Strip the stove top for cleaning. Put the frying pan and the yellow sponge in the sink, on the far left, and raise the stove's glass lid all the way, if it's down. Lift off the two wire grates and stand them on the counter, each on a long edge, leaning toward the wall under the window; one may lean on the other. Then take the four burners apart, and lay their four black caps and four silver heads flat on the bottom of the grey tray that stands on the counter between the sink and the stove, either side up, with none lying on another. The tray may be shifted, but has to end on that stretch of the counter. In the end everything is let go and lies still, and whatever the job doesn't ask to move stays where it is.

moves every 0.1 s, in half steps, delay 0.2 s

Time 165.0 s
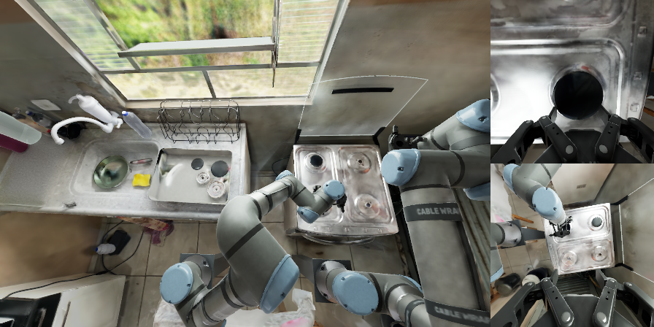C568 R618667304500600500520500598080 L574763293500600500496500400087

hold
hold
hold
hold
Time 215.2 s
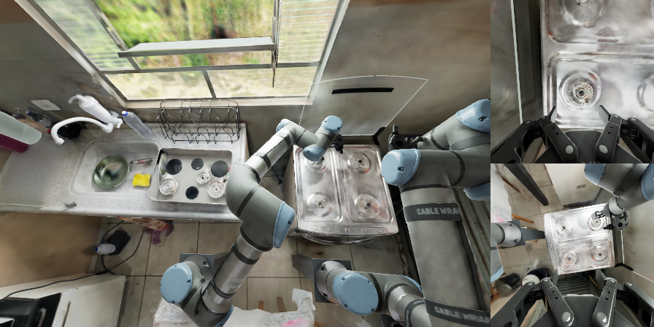C568 R618667304500600500520500598080 L580750355500600500500500400088

L510512492
L504510496
L502508498
L500506498
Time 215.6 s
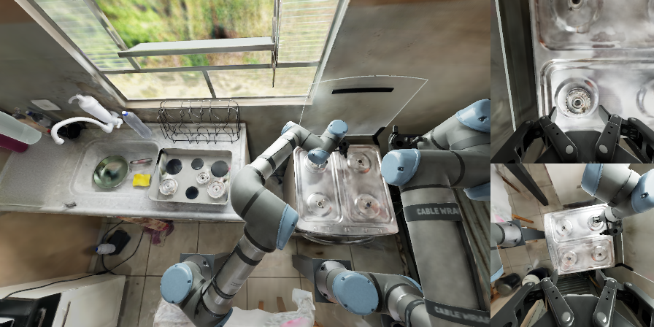C568 R618667304500600500520500598080 L584753353500600500497500400088

L500504500
hold
hold
hold
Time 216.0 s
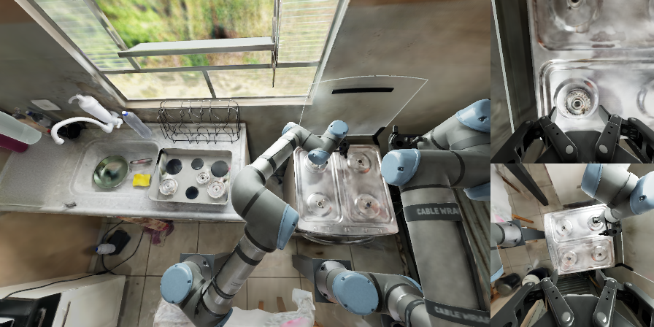C568 R618667304500600500520500598080 L585754353500600500496500400088

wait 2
L498512500
L498524500
L498526500
L498536500
L498540500
L498536500
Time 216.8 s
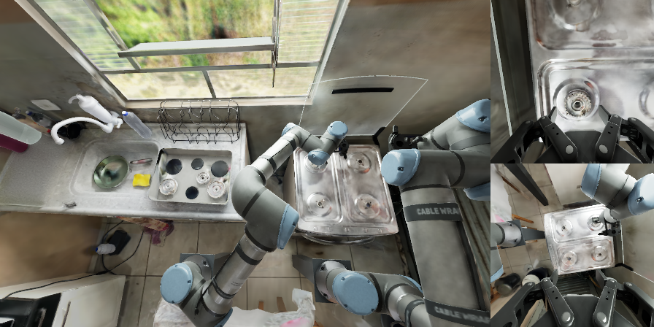C568 R618667304500600500520500598080 L585755353500600500496500400088

L498540500
L496542500
L496536500
L498526500
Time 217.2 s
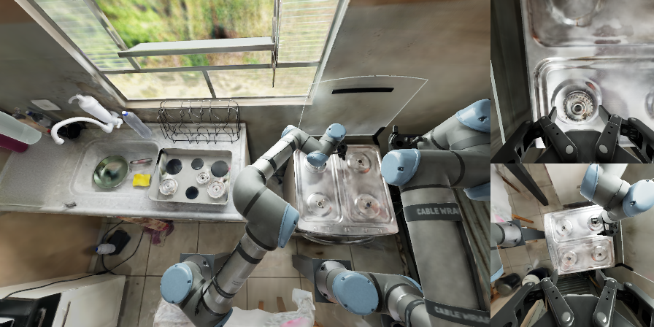C568 R618667304500600500520500598080 L584760353500600500496500400088

L498516502
L498510502500500500460
L498506502500500500460
L498504502500500500460
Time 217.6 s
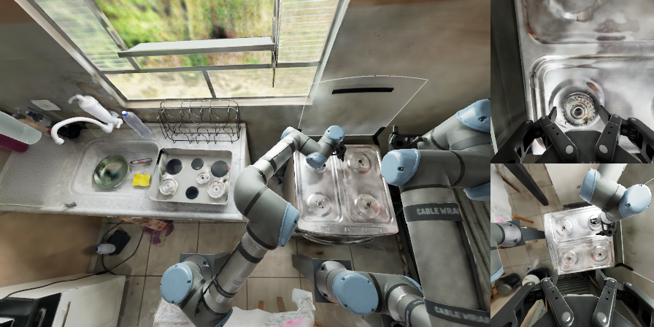C568 R618667304500600500520500598080 L584763352499600500496500400088

hold
L498502500500500500460
L498500500500500500460
L498500500500500500460
